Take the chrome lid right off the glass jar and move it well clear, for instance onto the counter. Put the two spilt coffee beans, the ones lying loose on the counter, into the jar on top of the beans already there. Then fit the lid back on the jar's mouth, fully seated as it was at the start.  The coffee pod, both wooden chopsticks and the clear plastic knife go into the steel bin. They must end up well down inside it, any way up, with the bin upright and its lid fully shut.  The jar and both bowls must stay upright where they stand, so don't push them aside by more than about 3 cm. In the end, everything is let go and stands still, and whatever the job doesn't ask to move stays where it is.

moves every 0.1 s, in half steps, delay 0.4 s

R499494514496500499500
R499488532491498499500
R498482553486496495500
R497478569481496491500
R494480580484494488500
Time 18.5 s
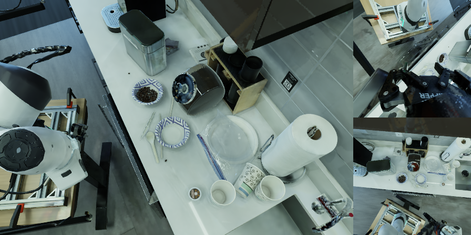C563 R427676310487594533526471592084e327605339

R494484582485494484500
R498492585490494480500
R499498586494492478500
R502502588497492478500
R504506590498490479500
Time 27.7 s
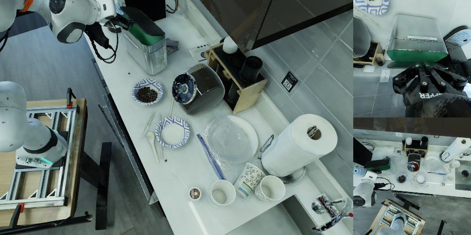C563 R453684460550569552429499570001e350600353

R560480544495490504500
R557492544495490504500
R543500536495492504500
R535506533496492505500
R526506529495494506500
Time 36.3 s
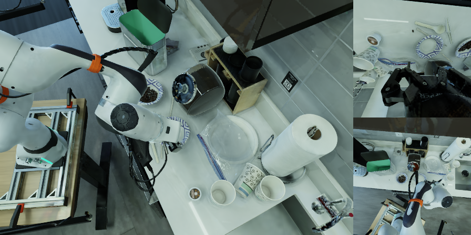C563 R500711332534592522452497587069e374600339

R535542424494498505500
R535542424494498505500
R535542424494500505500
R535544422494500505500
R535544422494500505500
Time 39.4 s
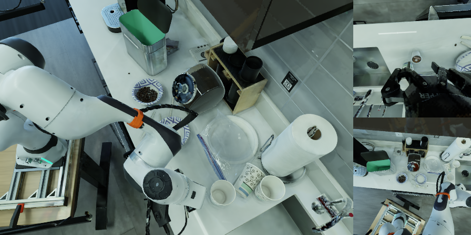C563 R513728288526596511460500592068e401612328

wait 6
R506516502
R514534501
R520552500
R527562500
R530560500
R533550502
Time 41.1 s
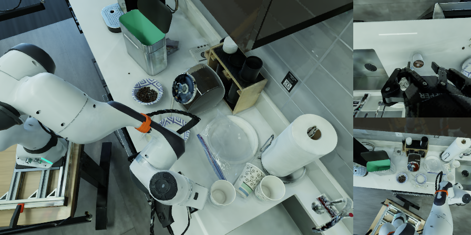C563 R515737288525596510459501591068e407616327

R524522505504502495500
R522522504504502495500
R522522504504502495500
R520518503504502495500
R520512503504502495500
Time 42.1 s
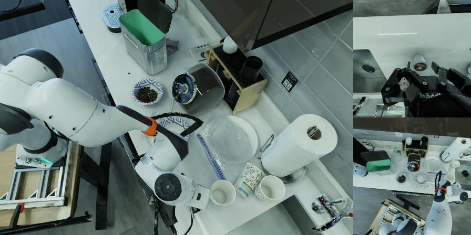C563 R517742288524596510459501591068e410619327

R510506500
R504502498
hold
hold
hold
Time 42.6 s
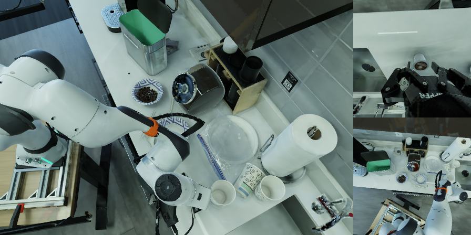C563 R519743289526596511460501592068e411620326

hold
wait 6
R497498500502500501460
R499498502502500501460
R499498502502500501460
R499498502502500501460
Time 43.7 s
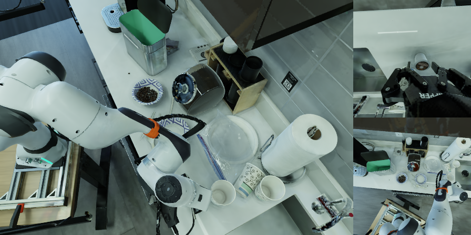C563 R519743288527596511460501592068e411621326

R497500500502500501460
R497500500502500501460
R497500500502500501460
hold
hold
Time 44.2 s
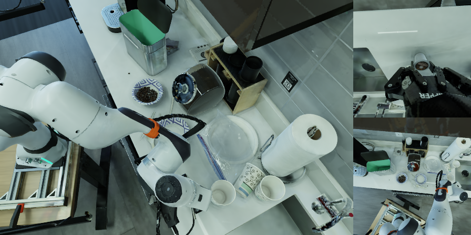C563 R519743288527596511460501592050e411621326

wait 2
R499484502
R499470502
R500454500
R498442499
R498436496
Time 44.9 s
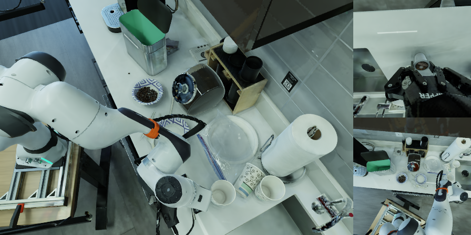C563 R519743288526596512460500592050e411620326

R496436495
R495444494
R495450494495502504490
R494470495495502504490
R495484494495502504490
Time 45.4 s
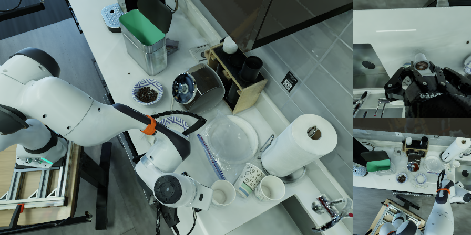C563 R520734289528595514459499591050e408617326

R495496494494504505490
R495502494494504505490
R495502494494504505490
R495502494494502505490
R496502495495502504490
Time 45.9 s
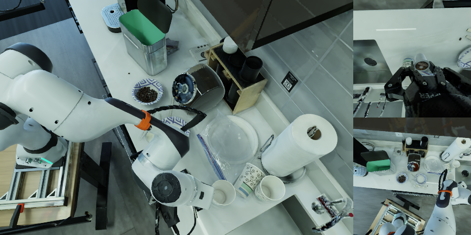C563 R520727289528595515459498591050e405615327

hold
hold
hold
hold
hold
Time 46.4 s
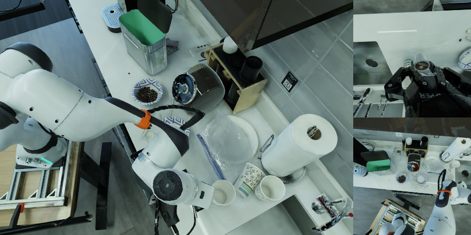C563 R519727289526596512460500591050e405615327

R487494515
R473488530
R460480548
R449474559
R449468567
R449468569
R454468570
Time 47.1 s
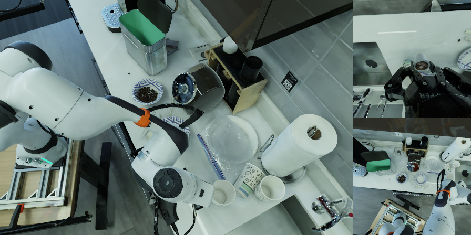C563 R517727291525596512460499591050e403613329

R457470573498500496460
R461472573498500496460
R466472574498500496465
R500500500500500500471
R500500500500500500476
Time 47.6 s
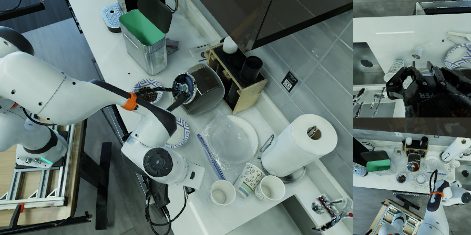C563 R510721304524596513459498591035e395608333

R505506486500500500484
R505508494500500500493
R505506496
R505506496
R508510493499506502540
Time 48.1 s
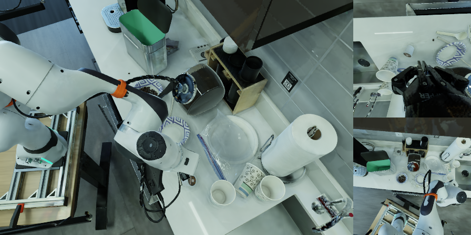C563 R507719310524596513460498591000e390605335

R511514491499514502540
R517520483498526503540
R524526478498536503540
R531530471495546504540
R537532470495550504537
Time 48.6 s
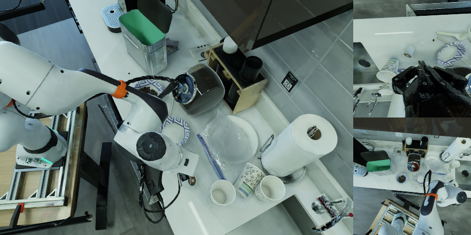C563 R507719309524596513462497592013e390605335

R538532471495550504529
R539530474496546502519
R536524477496538499510
R533520479496532499500
R531518481496528499500
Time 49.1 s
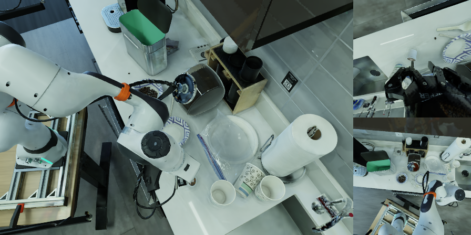C563 R508723306521598505488497599058e393607335

R529516481496528499500
R527516483496524499500
R526516484496522499500
R526516484496520499500
R524512488497514498500
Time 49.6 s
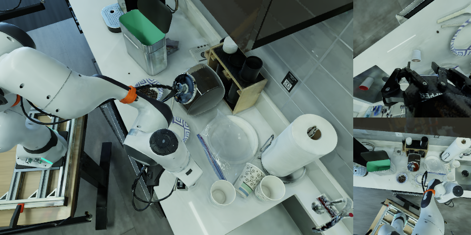C563 R511726303519598500509499600068e397609335

R521510491497508498500
R519508494
R518506496
R515506496
R515504496
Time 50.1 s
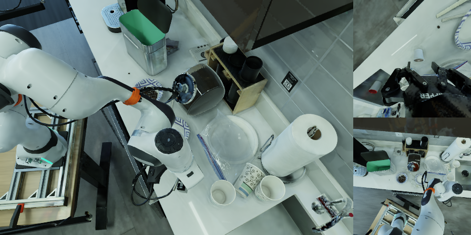C563 R512728301518598497520500598068e400610336

R514506495
R510504497
R507504498
hold
hold
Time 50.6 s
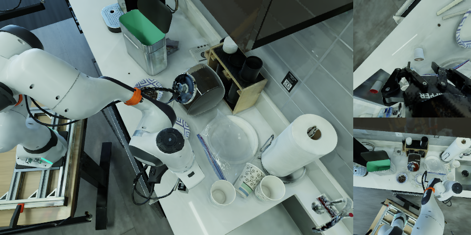C563 R513728301518598496521500598068e401611336

hold
hold
hold
hold
hold
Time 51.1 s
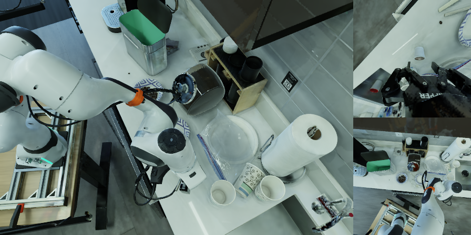C563 R514729300519598495521501598068e403612336

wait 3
R499516502502500504500
R502534501502500507500
R503548502503500510500
R506554502503502510500
R509548501504502508500
R510540503504502508500
R511532505505500506500
R510526507505500506500
R507518508506502505500
R506518509506502505500
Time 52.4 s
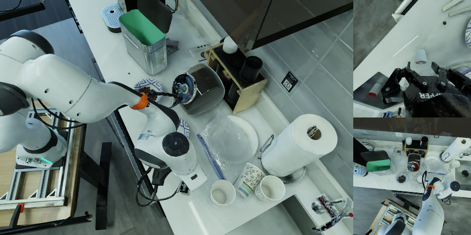C563 R514737300515599495521502598068e406615336

R505518511506502505500
R503516510506502505500
R503516510508502506500
R503516510508500506500
R502512511508500506500
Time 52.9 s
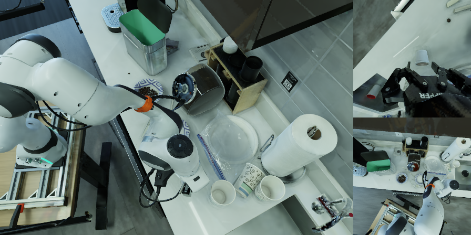C563 R515740299513599494521503598068e409617336

R502510511508502503500
R502506511508502503500
R502504511508502503500
R502504511508502503500
R502504511508502503500
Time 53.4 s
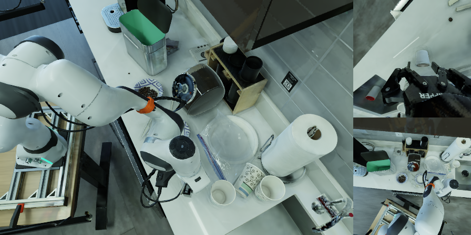C563 R516742299512599494521503598068e411618336

R500504510506500502500
R501504506
hold
hold
hold
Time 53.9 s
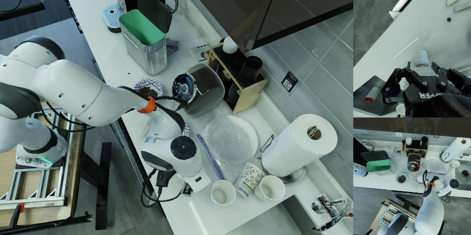C563 R516742301511599496522502598068e411618336

R500500500500498500460
R500500500500498500460
R498500499500498500460
R498500499500500500460
R498500499500500500460
